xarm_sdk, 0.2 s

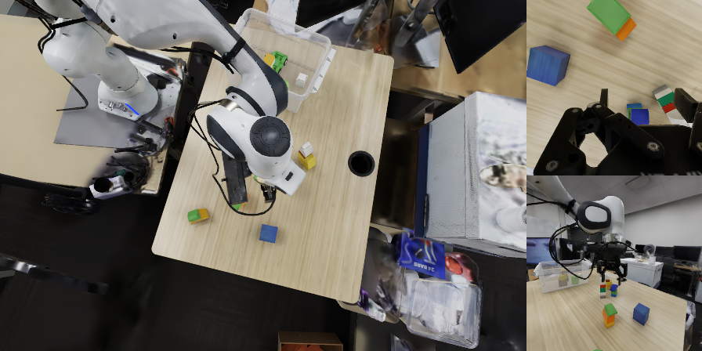R 518 -308 131, -2 -2 -100, -29 96 -2, 79. Camera 531 -458 876, -3 22 -98, 99 12 0
arm.set_servo_cartesian([518.3, -307.8, 131.3, -179.0, -1.4, -163.3])
arm.set_gripper_position(761)

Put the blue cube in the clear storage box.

arm.set_servo_cartesian([532.2, -355.8, 113.5, -179.7, -0.1, -170.3])
arm.set_gripper_position(759)
